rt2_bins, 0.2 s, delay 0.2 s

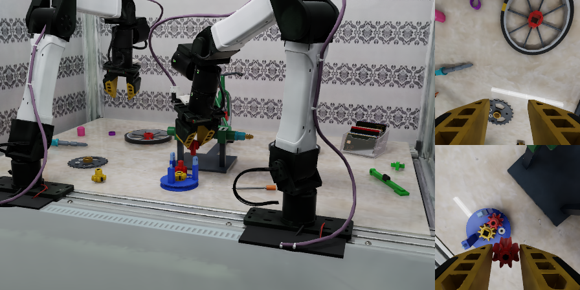R 175 -28 100, 20 26 -94, 78 -63 -1, 27. L 383 266 161, 14 12 -98, 17 -98 -10, 38. Camera -865 -412 398, 92 29 -27, 30 -95 1

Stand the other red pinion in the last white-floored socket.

0 127 126 117 125 130 128 255 145 144 111 127 123 150 149
